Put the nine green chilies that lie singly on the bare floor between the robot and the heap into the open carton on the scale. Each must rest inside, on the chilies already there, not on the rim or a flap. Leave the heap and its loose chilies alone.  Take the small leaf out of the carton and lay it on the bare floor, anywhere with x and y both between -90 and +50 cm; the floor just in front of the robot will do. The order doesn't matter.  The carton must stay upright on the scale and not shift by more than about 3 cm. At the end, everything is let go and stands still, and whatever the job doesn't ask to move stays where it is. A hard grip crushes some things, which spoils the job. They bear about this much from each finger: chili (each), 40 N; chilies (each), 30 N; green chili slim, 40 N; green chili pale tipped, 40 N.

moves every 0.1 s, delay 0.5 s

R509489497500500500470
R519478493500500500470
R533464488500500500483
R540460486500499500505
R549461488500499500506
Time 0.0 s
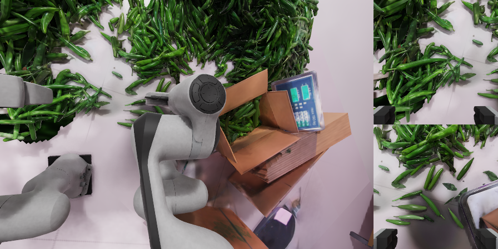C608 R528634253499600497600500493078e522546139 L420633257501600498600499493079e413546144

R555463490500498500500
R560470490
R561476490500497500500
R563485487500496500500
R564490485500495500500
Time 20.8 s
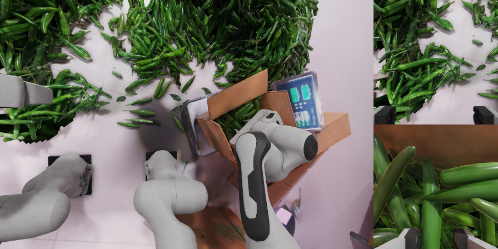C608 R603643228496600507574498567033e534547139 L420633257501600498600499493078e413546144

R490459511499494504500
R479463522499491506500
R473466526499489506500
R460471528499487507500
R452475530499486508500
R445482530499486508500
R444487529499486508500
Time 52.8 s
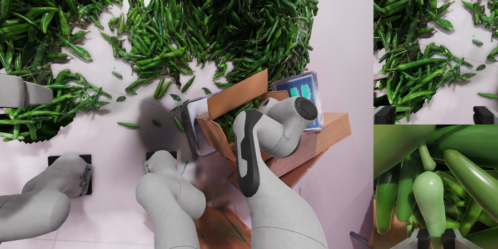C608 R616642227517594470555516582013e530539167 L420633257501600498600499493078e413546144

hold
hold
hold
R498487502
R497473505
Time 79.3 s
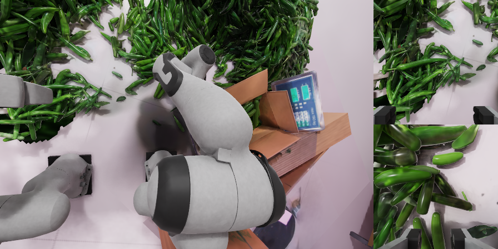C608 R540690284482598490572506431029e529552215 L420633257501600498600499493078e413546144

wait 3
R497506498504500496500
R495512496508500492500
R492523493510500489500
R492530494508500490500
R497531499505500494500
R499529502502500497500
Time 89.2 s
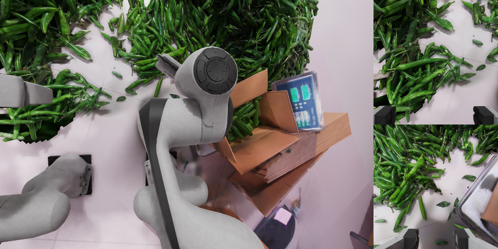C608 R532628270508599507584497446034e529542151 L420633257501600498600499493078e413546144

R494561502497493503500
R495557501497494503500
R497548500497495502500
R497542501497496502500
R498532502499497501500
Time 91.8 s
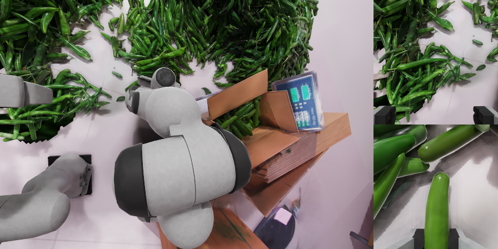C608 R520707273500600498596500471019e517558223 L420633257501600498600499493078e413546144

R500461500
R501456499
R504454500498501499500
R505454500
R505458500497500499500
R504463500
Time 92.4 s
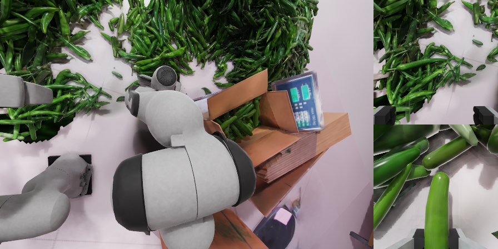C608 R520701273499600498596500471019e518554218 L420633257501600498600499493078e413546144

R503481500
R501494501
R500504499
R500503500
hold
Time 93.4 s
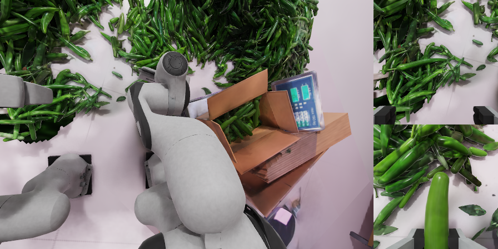C608 R522675274500600494596499471019e523542193 L420633257501600498600499493078e413546144

R517436496495501498500
R519437495494501499500
R529441491494501499500
R536444488495501500500
R545454482496501501500
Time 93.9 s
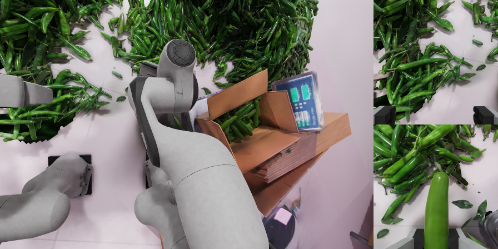C608 R525658274501600491595497470019e526540181 L420633257501600498600499493078e413546144

R549460478496501502500
R555470475496501501500
R556475474496501501500
R558484472495501502500
R559489471496502502500
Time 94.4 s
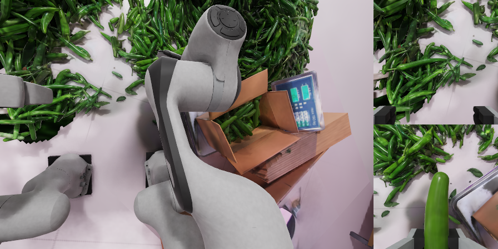C608 R539628270502598483595493468019e530540165 L420633257501600498600499493078e413546144

R560497470496501501500
R558502470496500501500
R557509469495501502500
R558512469496501502500
R554518470496500501500
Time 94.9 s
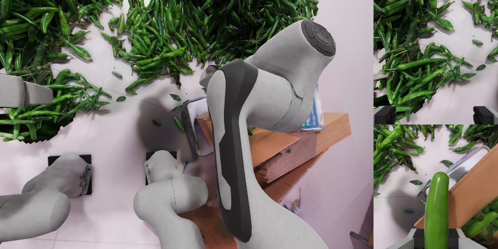C608 R567614256498597476594493466019e532541157 L420633257501600498600499493078e413546144

R550522473496500501500
R540528478497500501500
R534530483498500501500
R519529490
R510529494
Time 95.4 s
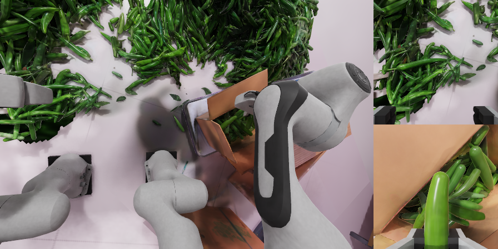C608 R597618239495595469593493464019e534541159 L420633257501600498600499493078e413546144

R502523500
R500518501
R500508501
R500503500
hold
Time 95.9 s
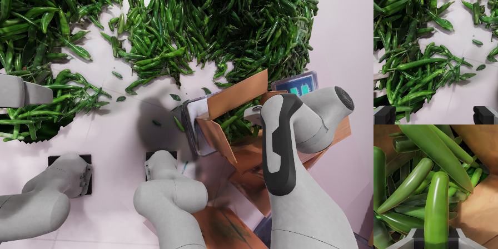C608 R614632229494593465593492464019e537540168 L420633257501600498600499493078e413546144

hold
hold
R500499500500500500518 L513504499500496501495
R500500500499500500518 L526508498500492502495
R500487502499500500512 L545515497500489504500
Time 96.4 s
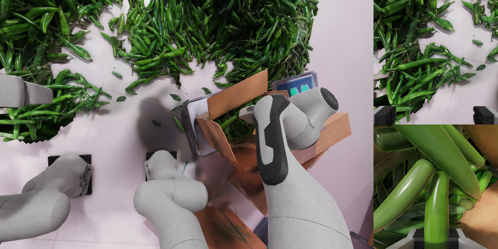C608 R614638229494593465593492464019e537540172 L420633257501600498600499493078e413546144

R501474505 L551518498500486504500
R493459508505501499500 L558520497499484504500
R484455507510501499500 L560520497499483504500
R474457505514501498500 L562520497499482504500
R472460503515501497500 L563521497499482504500
R473468504514501497500 L562521496498483504500
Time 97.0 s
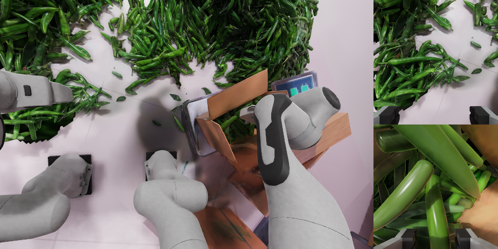C608 R614635230494593464593492464036e537540170 L432636256497600498600503506070e415545146

R476473503513501497500 L562520495498483504500
R482480503510500498500 L562520494498482503500
R484483503509500498500 L561521494499482502500
R491492501505501499500 L560523493499482501500
R497498500 L560523492499482501500
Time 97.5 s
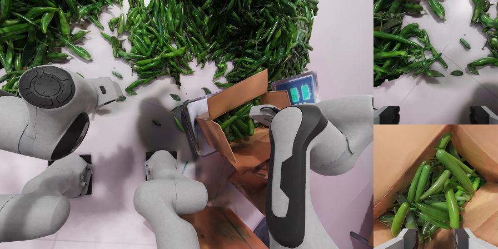C608 R605613234497599485592497462035e533543150 L463647253491599494592510537070e421541161

R501503500 L560523488500482500500
L560523486501482499500
L558524480502482497500
L556524478503482496500
L554524475505482495500
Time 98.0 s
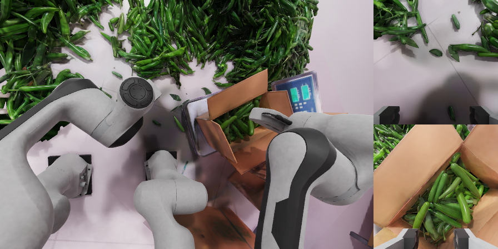C608 R597604235500600500592500461035e529547136 L495658248491599488575515565070e429541184

L552524473507481495500
L547522473508483495500
L543520475507485496500
L536516480506486497500
L532515484506488497500
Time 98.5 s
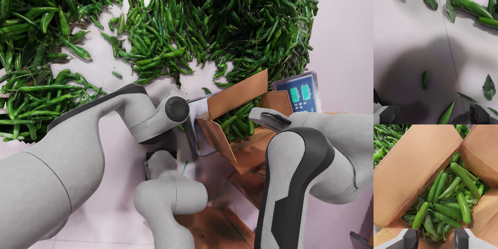C608 R598605235500600500592500461035e529547137 L525670237500599488550511586070e438548205

L524512486506491497500
L519510489505492498500
L510505496503496499500
L504502500
L499500502
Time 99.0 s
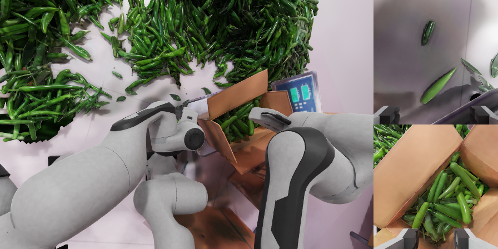C608 R598605235500600500592500461035e529547137 L546680224509600500523498597070e453556208

hold
hold
hold
hold
hold
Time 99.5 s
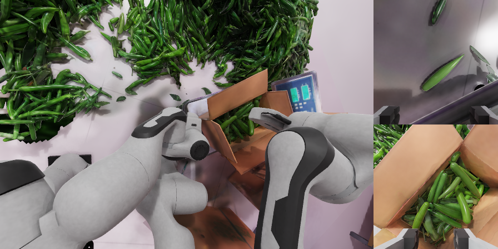C608 R598605235500600500592500461035e529547137 L553683220511599506515492599070e459559206

hold
L495502506498500495500
L490504512496501489500
L482509517495502483500
L479511517494502480500
L483515509494503479500
L484518507495503480500
L490520503497503483500
L493519500497503485500
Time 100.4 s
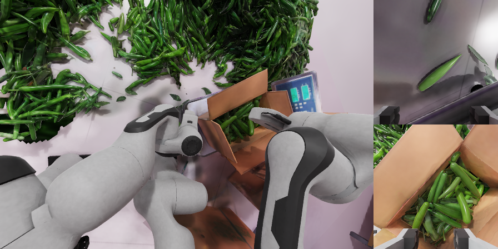C608 R598605235500600500592500461035e529547137 L550684223521598503515493599070e457559209

L502522499498503489500
L507526499498502491500
L515526499499501495500
L518523498
L515516501
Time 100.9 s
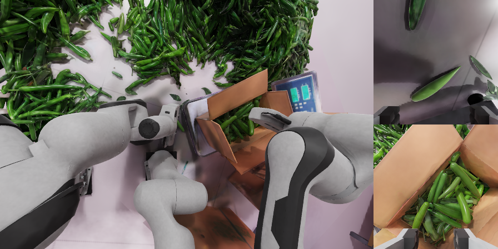C608 R598605235500600500592500461035e529547137 L542692227553585494518496598070e454567224

L511512501501500501500
L505507501501500501495
L502504502500500501495
L501501501500500501495
L500501502500500501495
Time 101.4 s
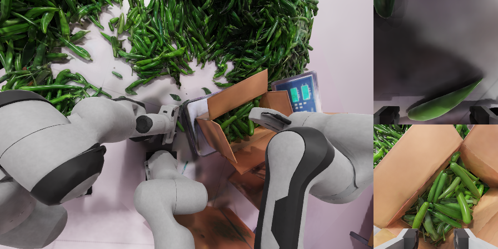C608 R598605235500600500592500461035e529547137 L546703226561578490520497598070e459581232

L501501501500500500495
L501501501500500500495
L500501501500500500495
L500501500500500500495
L500501500500500500495
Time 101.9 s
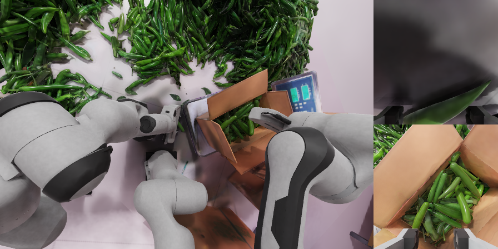C608 R598605235500600500592500461035e529547137 L548705226561579490520497598062e461583232

L500501500500500500495
L500500500500500500495
L500499500500499500495
L499500500500500500495
L500500499500500500495
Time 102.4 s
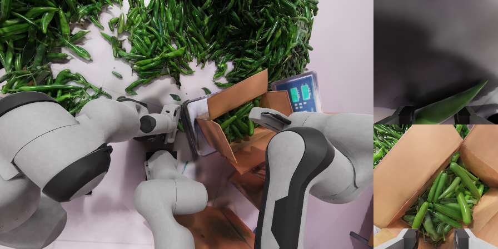C608 R598605235500600500592500461035e529547137 L548705226561579490520497598044e461583232

L500500500500500500495
L500500500500500500495
L500500500500500500495
L500500500500500500495
L500500500500500500495
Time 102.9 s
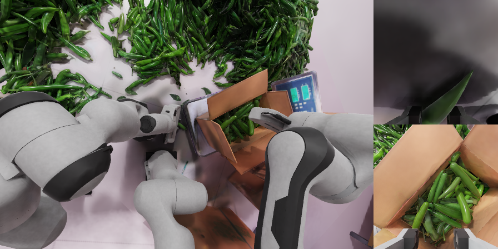C608 R598605235500600500592500461035e529547137 L549705226561579491520496598026e461584232

L500500500500500500495
hold
hold
hold
L489497500
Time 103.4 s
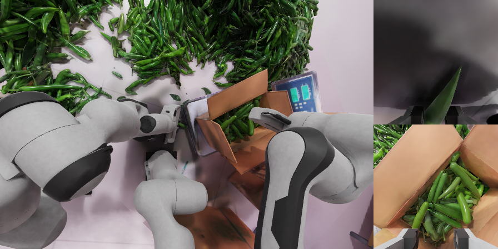C608 R598605235500600500592500461035e529547137 L549705226561579491520497598019e461583232

L477495500
L471488505499500501500
L475482511
L486474519497502503500
L489470523495504504500e438489523
L493462531494505505500
L495456535494505504500
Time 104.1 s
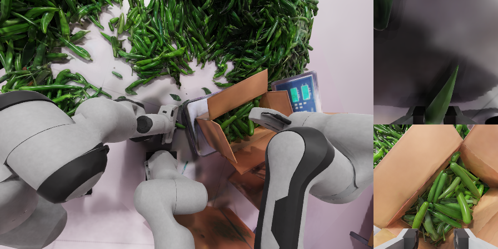C608 R598605235500600500592500461035e529547137 L543704226560579490520497598017e457581233

L500455530495504504500
L503457525496503503500
L503462519497501502500
L502466518497499501500
L500481511
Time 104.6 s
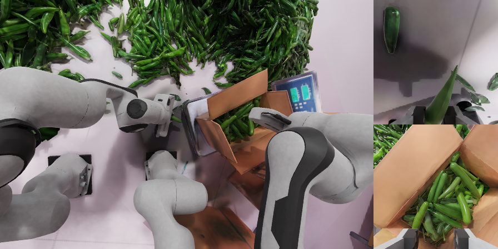C608 R598605235500600500592500461035e529547137 L536690238555582483524504597017e433575241

L500494503
L501501497
hold
hold
hold
